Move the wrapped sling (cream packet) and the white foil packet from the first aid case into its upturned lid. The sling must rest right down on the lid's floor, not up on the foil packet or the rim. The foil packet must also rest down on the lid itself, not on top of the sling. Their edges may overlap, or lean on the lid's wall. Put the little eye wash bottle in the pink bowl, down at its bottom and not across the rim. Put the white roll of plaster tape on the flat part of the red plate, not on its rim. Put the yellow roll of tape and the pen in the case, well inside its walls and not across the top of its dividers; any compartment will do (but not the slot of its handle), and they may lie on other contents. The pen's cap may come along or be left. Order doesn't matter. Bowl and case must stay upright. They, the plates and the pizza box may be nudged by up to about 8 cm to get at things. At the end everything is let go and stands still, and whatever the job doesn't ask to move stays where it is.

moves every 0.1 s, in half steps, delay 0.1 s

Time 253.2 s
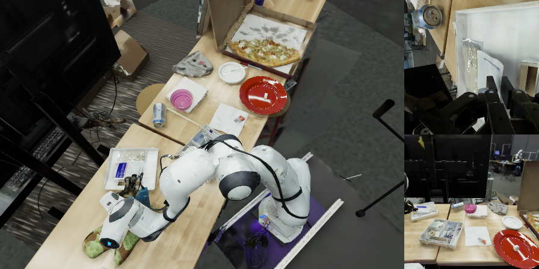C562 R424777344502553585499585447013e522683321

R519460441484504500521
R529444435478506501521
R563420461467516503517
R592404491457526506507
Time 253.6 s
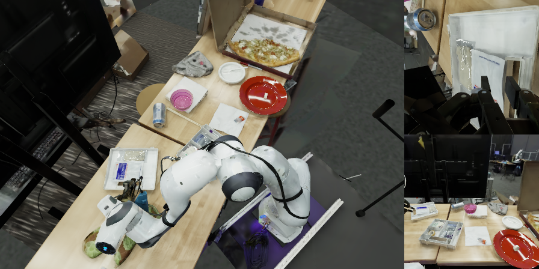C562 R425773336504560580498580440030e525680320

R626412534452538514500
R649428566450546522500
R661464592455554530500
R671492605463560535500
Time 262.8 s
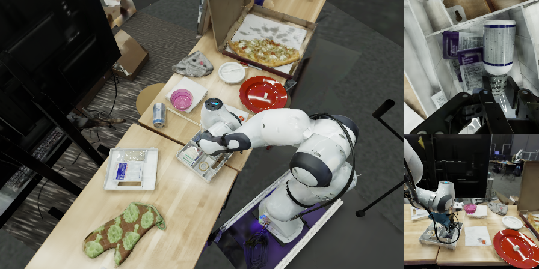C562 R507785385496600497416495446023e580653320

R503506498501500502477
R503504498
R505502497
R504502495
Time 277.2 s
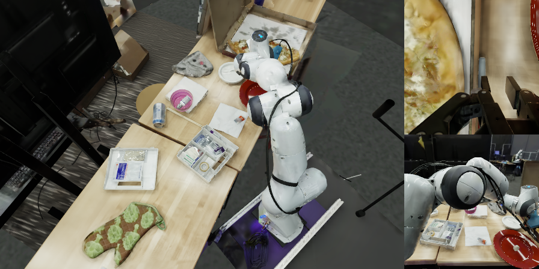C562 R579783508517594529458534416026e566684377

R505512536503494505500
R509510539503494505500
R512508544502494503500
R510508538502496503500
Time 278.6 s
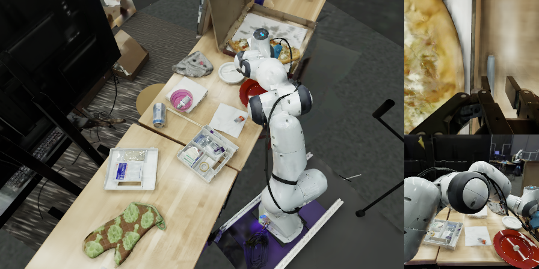C562 R579785511515594529459533415026e568687380

R502500511
R500498504
hold
R497496499
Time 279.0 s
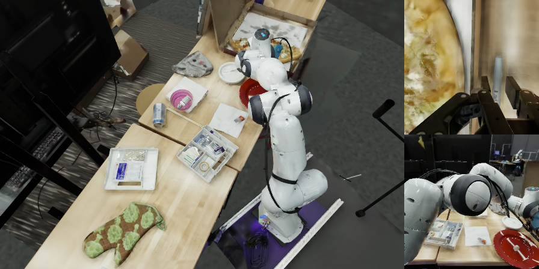C562 R580785513515594530459534415026e568688381

R497496499
R497496499
R497496499
R499498498
R498498497
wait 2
R498506497500500500493
R498514497500500500493
R497522495500500500495
R496532489
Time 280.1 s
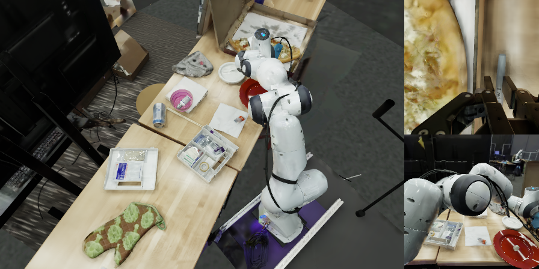C562 R580784514514594532460535415019e568689381

R496532486
R498528485
R498528485
R500526484
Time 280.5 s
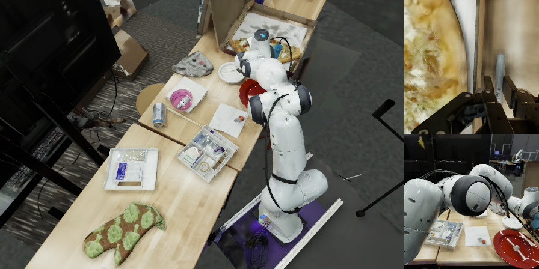C562 R579786515515593533460536416019e568689381

R500524484496502500481
R498518485496502500481
R498514485496502500484
R498512485496502500491
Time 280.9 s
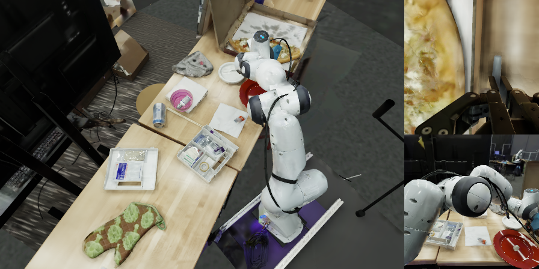C562 R580787515515593532460536415010e568690382

R498512485496502500491
R498512485496502500491
R498512485
R498510485
R498510485
R499510487
R499510487
R499510487
R499510487
R499510487
R499510487
R499510487
R499510487
R499510487
R499510487
R499510487
R499510487
R499510487
R499510487
R521504476
R541498467
R566492458
R583486452
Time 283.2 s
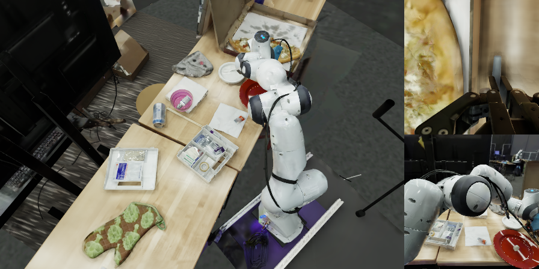C562 R581787513515594532459535416010e568689381

R594474446
R500500500500500500491
R500500500
R480500514
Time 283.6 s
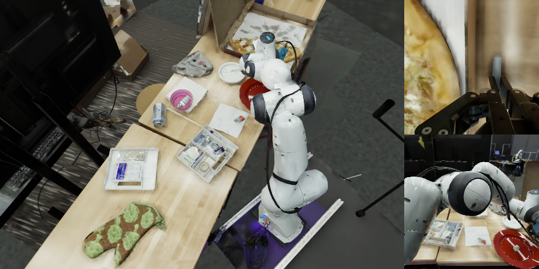C562 R586787510515594530458533416010e570686380

R482500513
R486500512
R486498512
R486498512
R495482507
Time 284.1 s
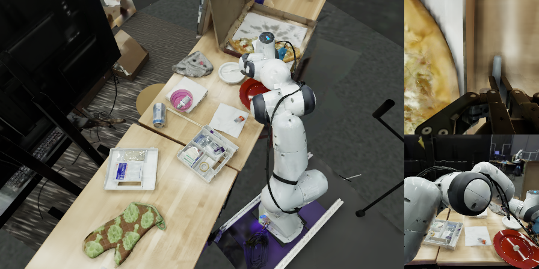C562 R585787510514594530458533416010e570686380

R505466501502496496491
R539460484502496496491
R571454466
R585430447
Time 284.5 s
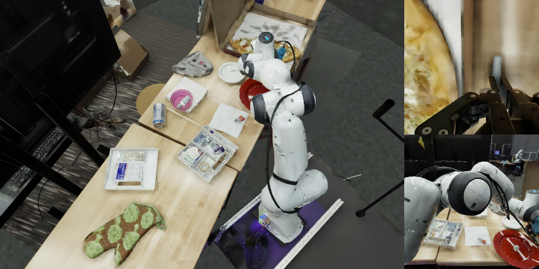C562 R586787509514594530458533415010e571684378

R588408436503496498491
R555376427503496498491
R521352421503494498491
R480358396502496499491
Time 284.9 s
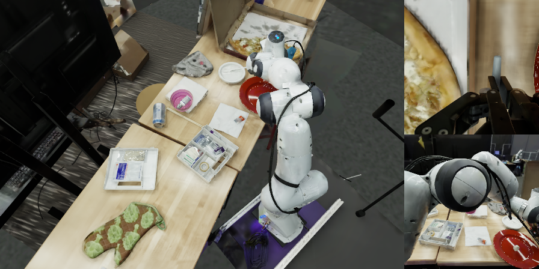C562 R594778503515594530458534416010e574677372

R452376373498500501491
R429414349496506505491
R419446335492508507491
R416468329492510507491
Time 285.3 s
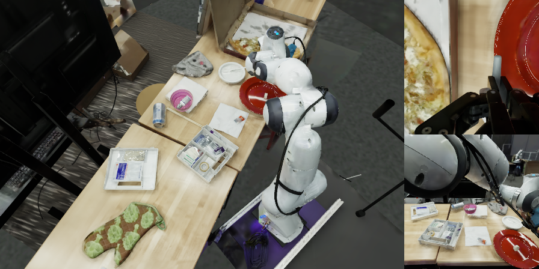C562 R585764488515595529459533415010e575665357

R417476328492510507491
R418476330492510507491
R420474334495510507491
R418472337495510507491
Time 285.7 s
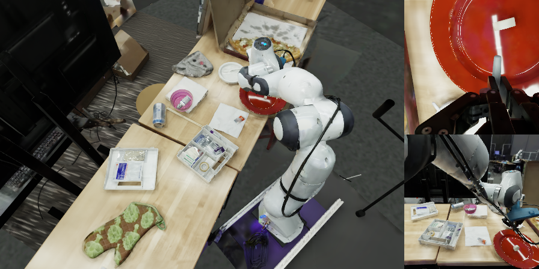C562 R569764465514596523455527415010e579657341

R419470339495512507491
R418470342495512507491
R420470345495512507491
R422472349497512506491
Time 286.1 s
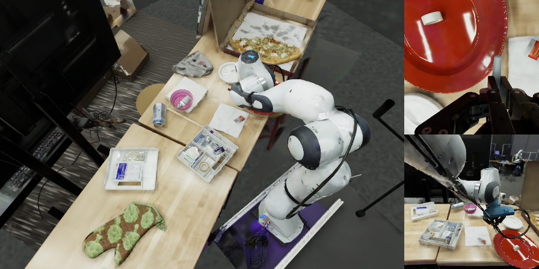C562 R553763441512598517450521416010e586654328

R421472351497512506491
R422474353497512506491
R419474355495512507491
R417474356496512509491
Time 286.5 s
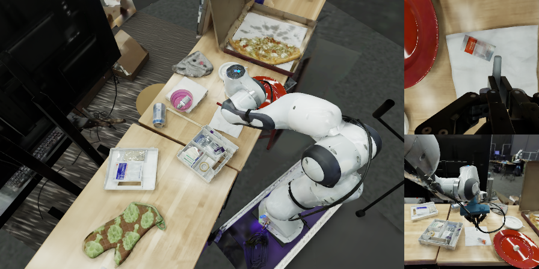C562 R535763415511599513445516418010e592653316

R415476357494512510491
R414476358494512510491
R413476361494512510491
R424494380493512508491
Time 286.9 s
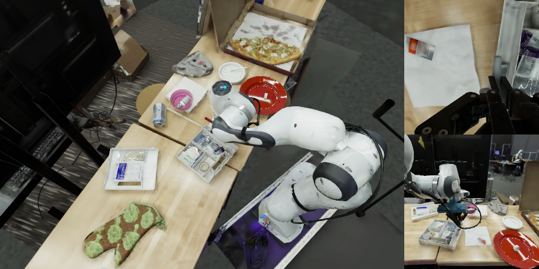C562 R522762395508599509442512419010e595653311

R437512398495512507491
R465538439497510506491
R483556475499508505491
R491542501500506507491
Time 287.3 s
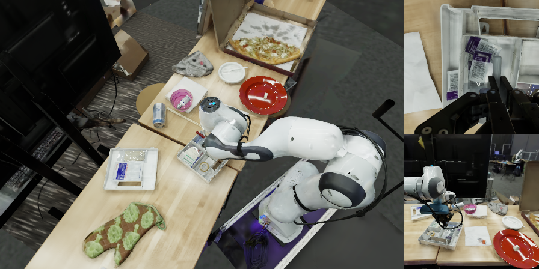C562 R513767379508600506439509421010e596653309

R493522511501504506491
R490502515501504506491
R489490518501504506491
R491486517501504506491
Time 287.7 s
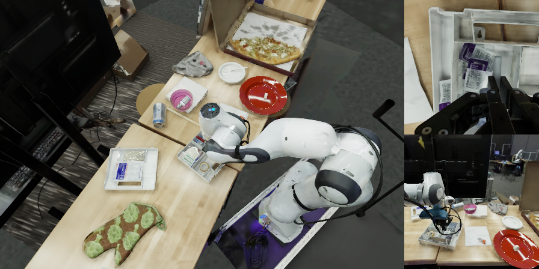C562 R513773378508600505439509421010e594653310

R491486517501504506491
R493486516501504506491
R494488513
R495490507
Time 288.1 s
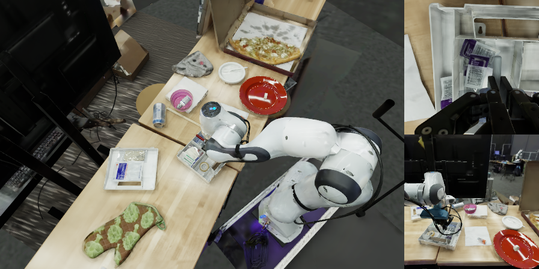C562 R512772379506600506438508422010e594653310

R499494503
R500496500
hold
hold
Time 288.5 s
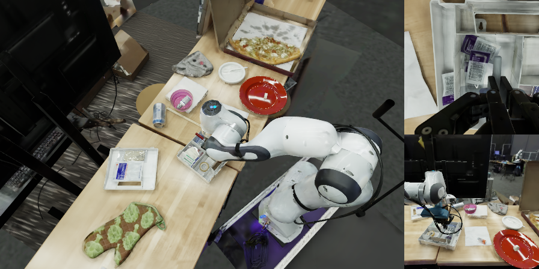C562 R512771380505600506437508423010e594653310

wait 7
Re502500499
R502500499e500500500
R500500500e500500500
Re500500500
hold
hold
hold
hold
R508516493498502501491
R515532487
R515552487
R509566492
R502572499
R498576504
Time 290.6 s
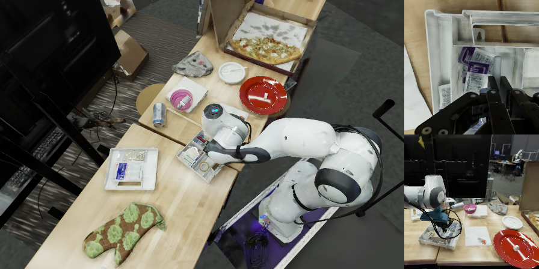C562 R514777377505600504437507422010e593653311

R496558509
R496540509
R495522512503504501514
R497512511504504502513
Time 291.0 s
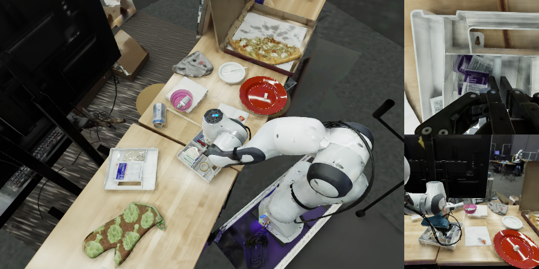C562 R514783377505600504437506422010e589653314

R497510511504504502513
R496510509
R498510508
R499508505
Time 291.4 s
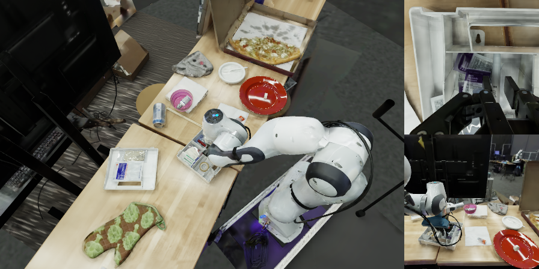C562 R514784378504600504436506423023e589653315

R500506504
hold
hold
hold
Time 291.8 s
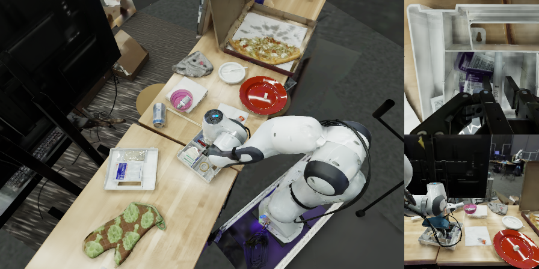C562 R513785378504600505436506424023e588653315

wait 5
R501476497
R501454497
R501422495
R504394491
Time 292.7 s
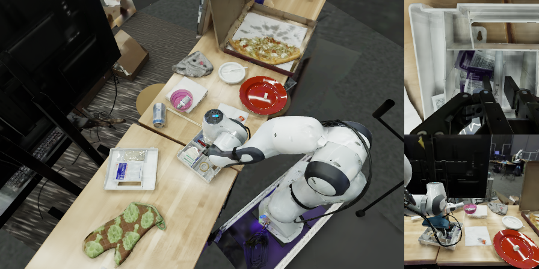C562 R513783379504600506436507424023e589653314

R507370480495500503500
R506358466490498506500
R506370458486498508500
R505388456486494508500
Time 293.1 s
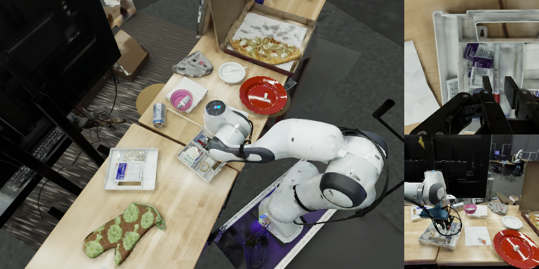C562 R515768379504600506434507425023e598654307

R501426462488494507500
R498456469489494504500
R497478474490494503500
R496486477489494502500
